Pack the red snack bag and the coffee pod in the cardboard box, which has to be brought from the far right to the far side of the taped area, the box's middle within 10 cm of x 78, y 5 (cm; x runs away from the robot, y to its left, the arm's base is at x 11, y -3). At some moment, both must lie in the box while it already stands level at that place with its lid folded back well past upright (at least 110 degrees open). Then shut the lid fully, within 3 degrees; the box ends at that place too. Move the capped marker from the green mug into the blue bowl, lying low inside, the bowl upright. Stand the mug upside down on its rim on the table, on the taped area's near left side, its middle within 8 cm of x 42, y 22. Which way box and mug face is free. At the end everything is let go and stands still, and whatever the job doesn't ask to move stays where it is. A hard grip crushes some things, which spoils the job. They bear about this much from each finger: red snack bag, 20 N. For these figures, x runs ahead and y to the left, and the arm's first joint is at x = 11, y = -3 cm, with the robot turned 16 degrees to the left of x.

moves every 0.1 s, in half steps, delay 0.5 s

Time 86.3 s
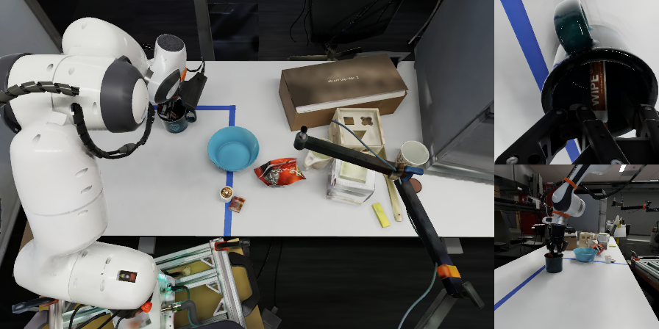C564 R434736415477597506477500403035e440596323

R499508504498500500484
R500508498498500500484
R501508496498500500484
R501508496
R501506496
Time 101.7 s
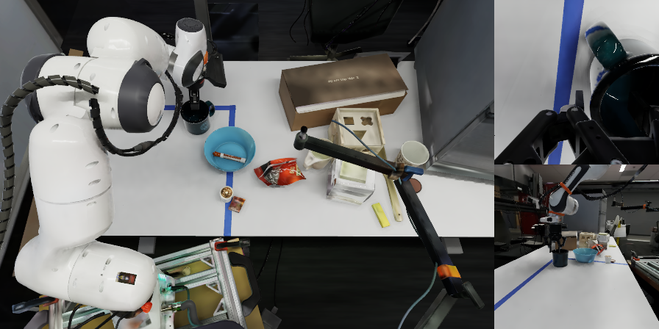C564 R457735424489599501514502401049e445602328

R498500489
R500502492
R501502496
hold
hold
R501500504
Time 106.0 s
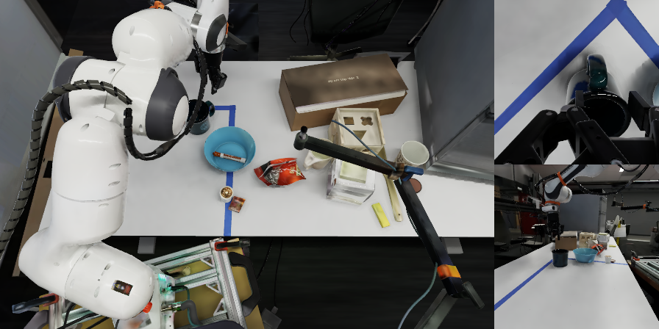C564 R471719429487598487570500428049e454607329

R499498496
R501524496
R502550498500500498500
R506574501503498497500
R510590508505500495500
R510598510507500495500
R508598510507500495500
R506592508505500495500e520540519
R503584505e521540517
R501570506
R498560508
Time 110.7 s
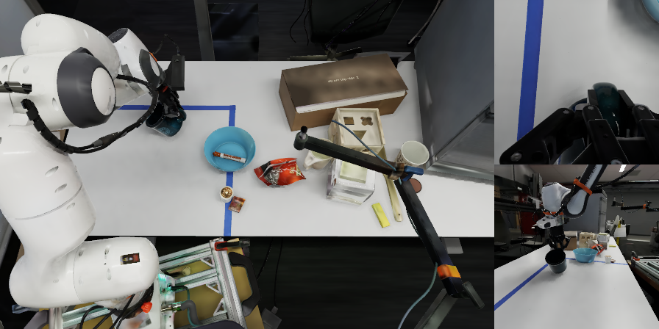C564 R445731410532595497505495400025e427594321

R460436458496554472490
R463442465495550476490
R467446472496544481490
R479452483497532487490
R485454486496528489490
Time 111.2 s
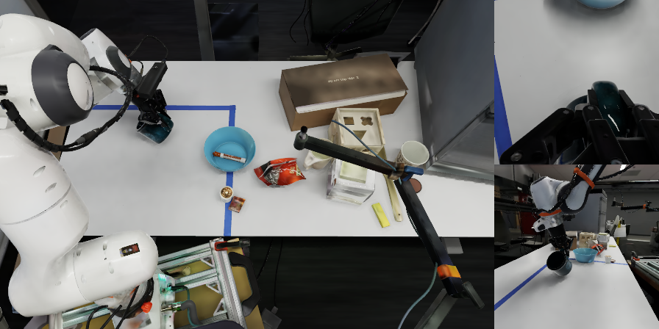C564 R435727399544588482473494404025e420593319

R487452485496526489490
R485452484496524491490
R483452486496524491490
R481452485496522491490
R481450485496522491490
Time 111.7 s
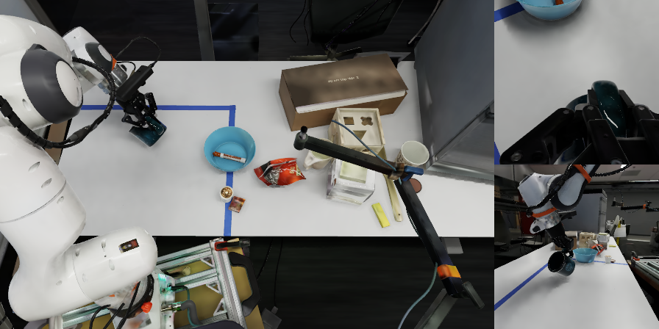C564 R428724392548582470451497413025e415595319

R481450485496522491490
R486452489495518493490
R492454492497514495490
R495454495497512495490
R497454493497510495490
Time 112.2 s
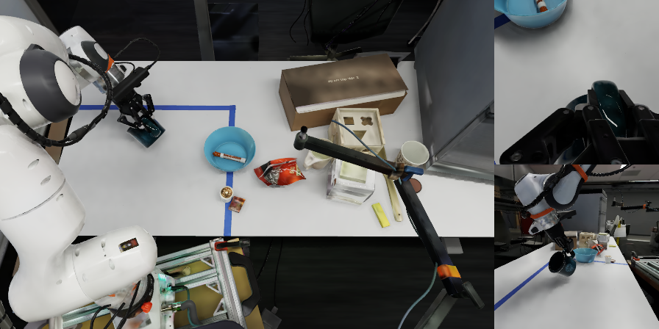C564 R426723390549580465443499418025e413596320

R497454493497510497490
R495454495497510497490
R497458495497508497490
R498468491497504497490
R500480490
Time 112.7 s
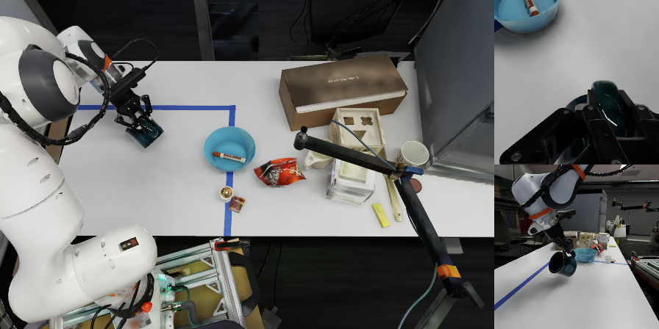C564 R424723389549579462439500421025e412597321

R503490488
R502496490
R504500493
R503500495
R501502494
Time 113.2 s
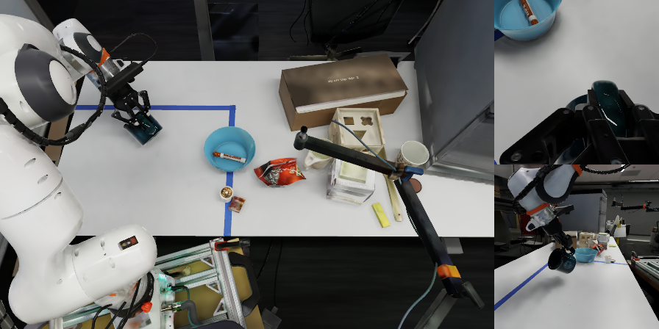C564 R424718390549578460436500423025e412597320

R501502494
R501502496
hold
hold
hold
hold
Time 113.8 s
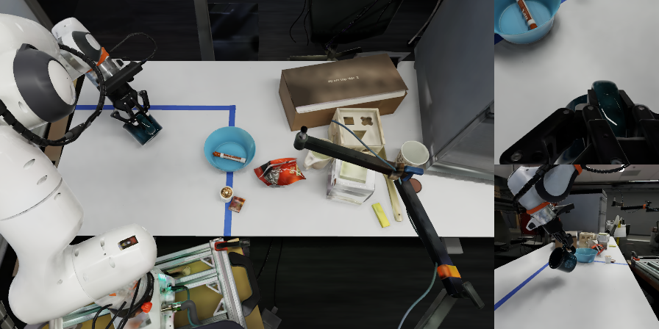C564 R424717389549577459436500423025e411597320

R499502504
R499502504
hold
hold
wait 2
R481500483496516499490
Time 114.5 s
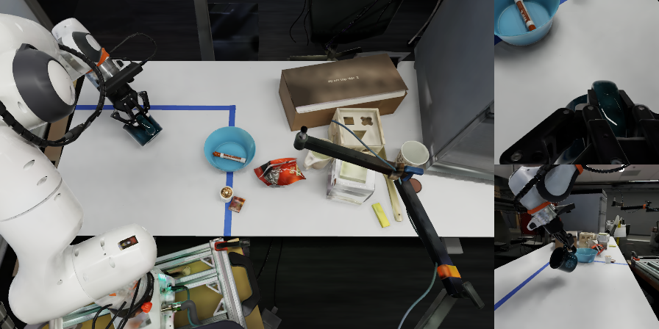C564 R424717388549577459436499423025e412596319

R462500469491532496490
R447498455485546493490
R438496455482552490490
R435500461482554490490
R434506465480554489490
R434508465478556487490
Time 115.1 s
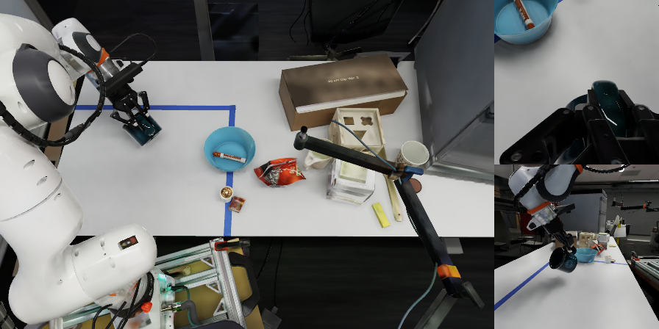C564 R424717388548577459435500424025e412596319

R434508465478556487490
R434506465478556487490
R434504465478556489490
R433502462478556489490
R433502462477556491490
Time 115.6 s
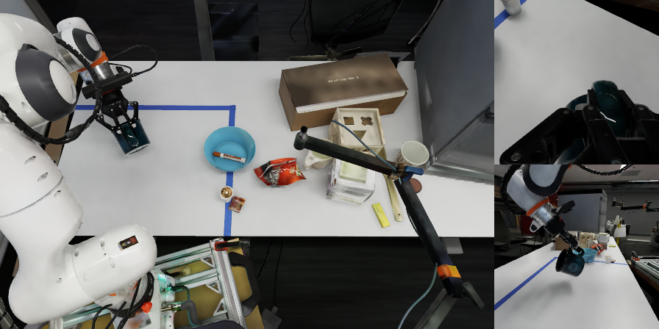C564 R412715376533572438414496450025e410599322

R433504460475556492490
R434506456475554494490
R435510453474554496490
R436512449472554498490
R436512447471556500490
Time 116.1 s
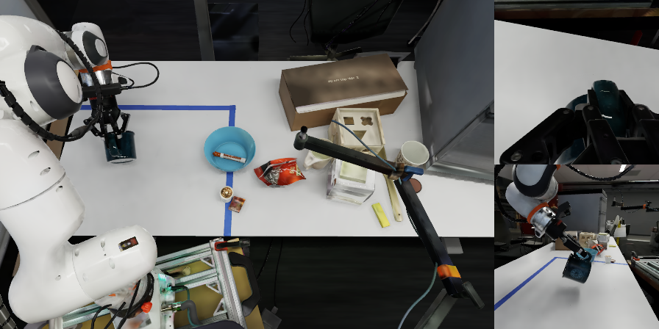C564 R401716368514564424402496479025e410603325

R438514449473554500490
R455512463480540500490
R460510467484536498490
R460506470486534499490
R459504472486534499490
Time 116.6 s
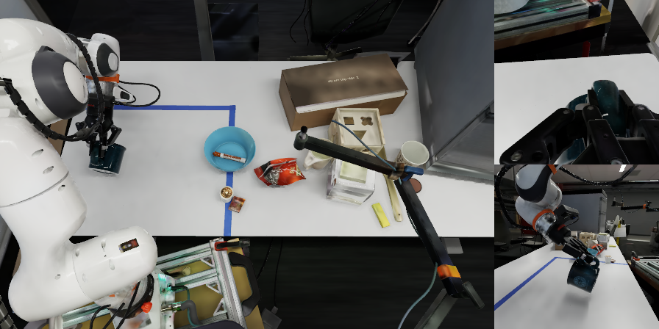C564 R387717359484554417401496516025e412604327

R467498474488528499490
R474500480488524499490
R477500483490522500490
R480502487490520500490
R480502487490518500490
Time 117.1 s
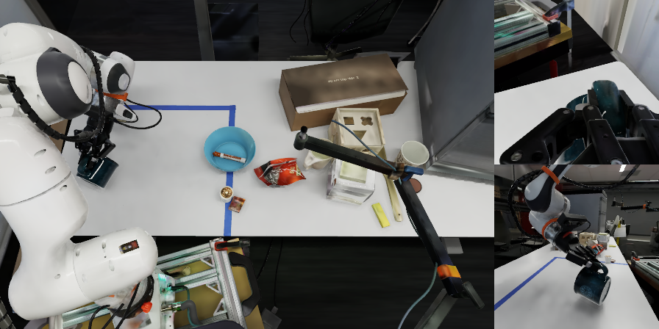C564 R380720353465545418407497538025e413604327

R482504490489516502490
R482504490491516502490
R487502495492512500514
R491500496494510499510
R492498500494506499510
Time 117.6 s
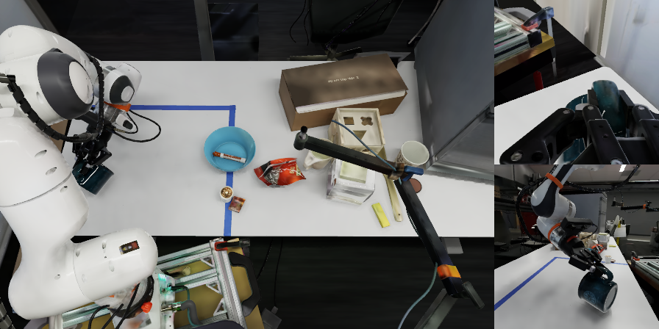C564 R375722349454541421413498550025e414603327

R494498501494506499500
R496500499494506499500
R496502499494506499500
R498504498494504499500
R500504498
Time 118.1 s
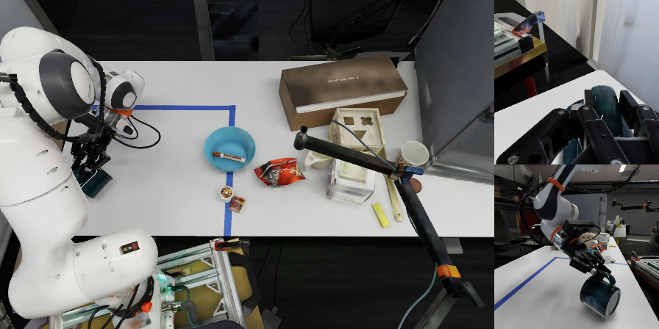C564 R373722348449538423416498554034e415603327

hold
R498504500
R498504502
R500506502512500490500
R502508502524500483500
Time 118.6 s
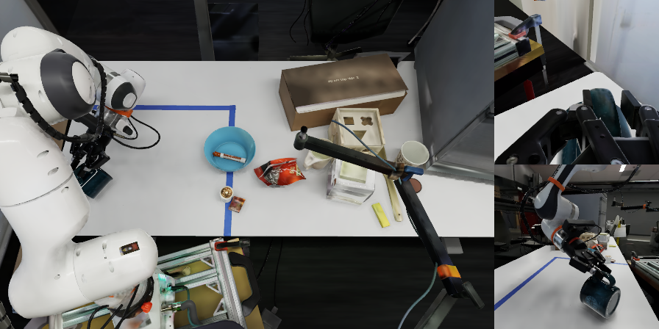C564 R373722348448538423417499556035e415602327

R502508502537498473500
R503498497544498469500
R508492494549496466500
R512488490551496466500
R519488490551496466500
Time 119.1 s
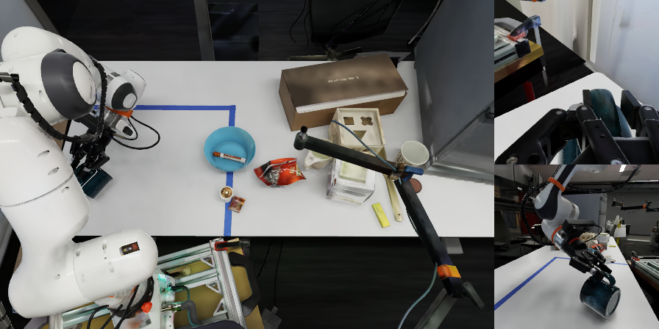C564 R372722348448539424418500557035e415602326

R521490488551496466500
R523492489548496468500
R521492490548494468500
R520490492548494468500
R517490496550494468500
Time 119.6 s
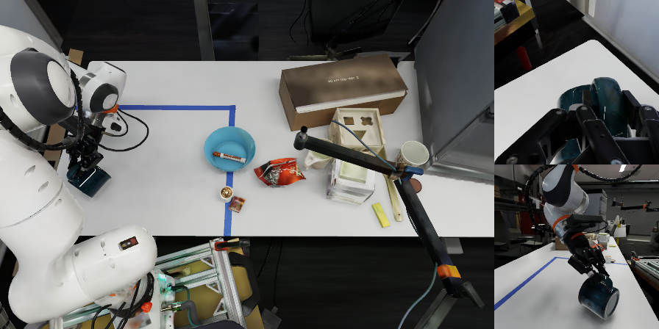C564 R370725350455561435418501558035e414593316

R515490495550496470500
R513488495550496470500
R512488494549494472500
R509486496547494472500
R507486497547494474500
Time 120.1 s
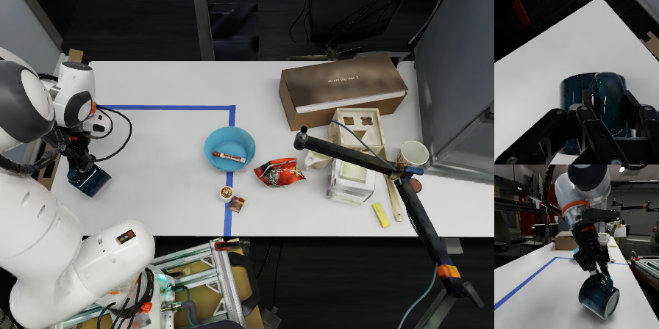C564 R372725350472586458418502558035e416582300

R504486499547494474500
R500486498549494474500
R498486500546492476500
R494486499546492478500
R492486498546494478500
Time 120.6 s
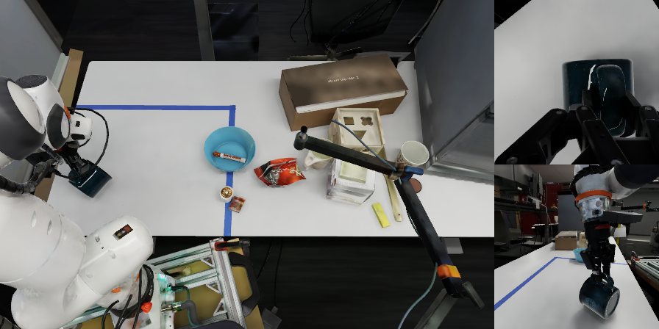C564 R374726350492598484419503558035e419577289

R490488500532494487500
R490488498518494494500
R494488501509492498500
R495486503507492497500
R495486503504492499500
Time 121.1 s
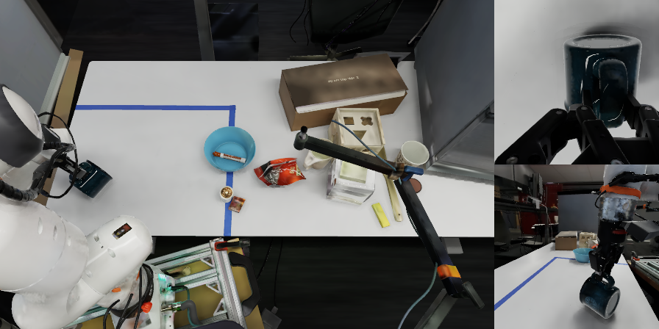C564 R375725351511599510419503558035e420576285

R496488501504492499500
R496488501502492498500
R498492500502494498500
R500496498
hold
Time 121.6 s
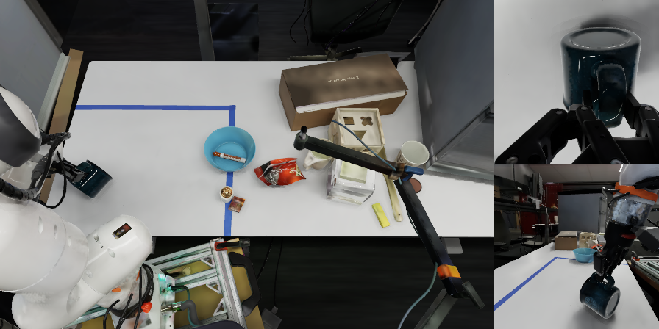C564 R375725351517596522419501559035e420576284

hold
hold
hold
hold
R500500502500500500465
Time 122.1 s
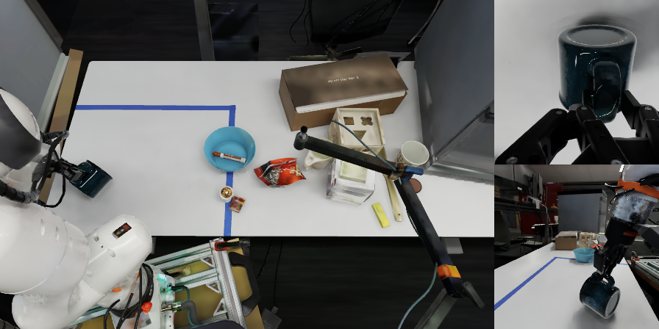C564 R374724351516596524417500556035e421576283

R500500500500500500465
R500500500500500500468
R500500500500500500475
R500500500500500500475
R500500500500500500475
hold
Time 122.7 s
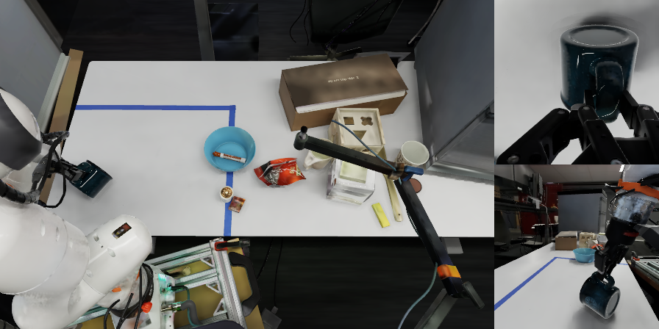C564 R374724351517596524417500556032e421576283

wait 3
R500484500495500503490
R498466500490500506490
R498466500490500506490
R498470502492498506490
R496476501497498505490
R496484499
R496488499
R496488499
R496488501
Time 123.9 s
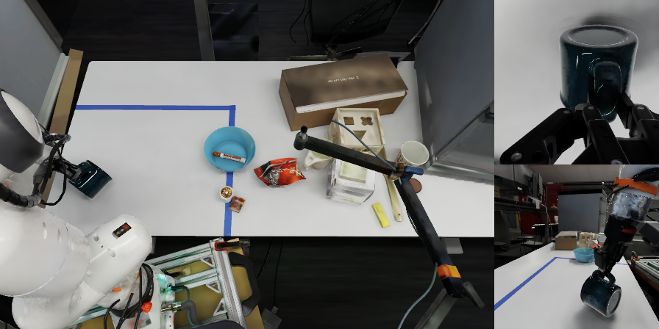C564 R375722351516597521418501557025e422575282

R498490502
R498494502
hold
hold
hold
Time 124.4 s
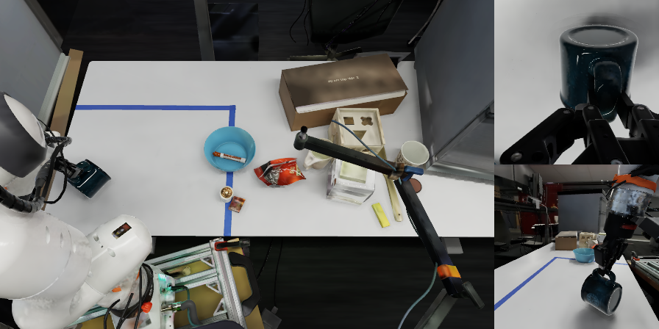C564 R374721350514597520418500557025e424575280

R492500488486500507490
R483498476474500517490
R476496468466500523490
R476492470463498527490
R479494473463498527490
R480496479461498528490
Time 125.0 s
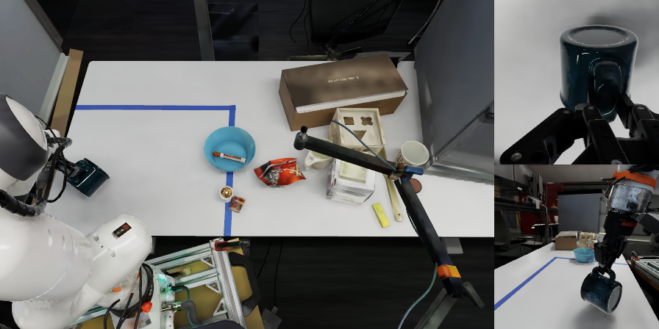C564 R374720350513597519417500556025e425574279

R482500490461500528490
R484504498461500526490
R491512514461500526490
R496522526460500524490
R507534541458502523490
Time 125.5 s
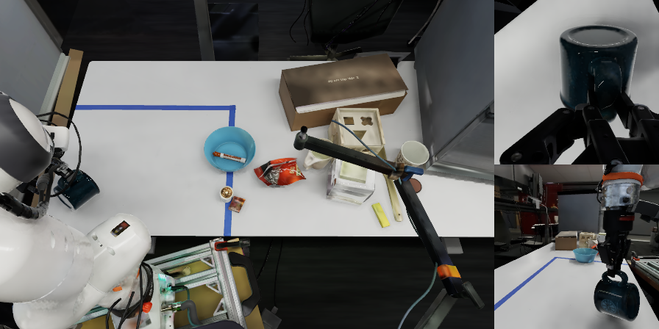C564 R370719343497600495417500556025e426574279

R517542553458502521490
R525550563456502521490
R530554566456502521490
R530560568454502521490
R532566567454502521490
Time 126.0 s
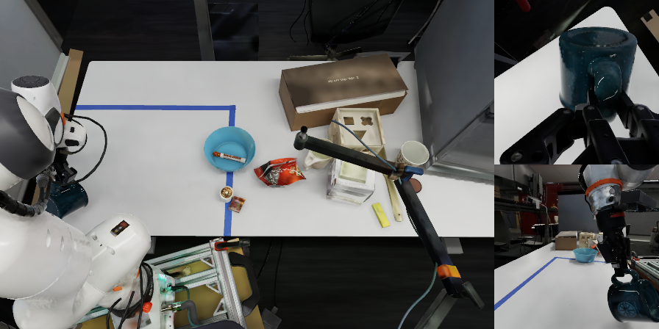C564 R368718338477592469417498555025e424575283

R533572563452500520490
R534578559450500520490
R533582555450500522490
R532590550450500522490
R529598543450498520490
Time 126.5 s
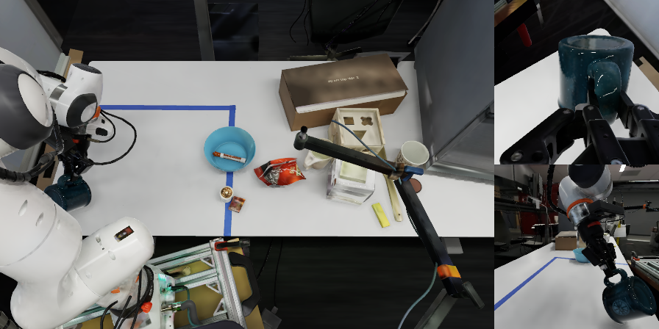C564 R371721345461576447417496556025e416583300

R528604539450498520490
R524604530456498515490
R519604523461498510490
R518592512473498502529
R513578505482496496529
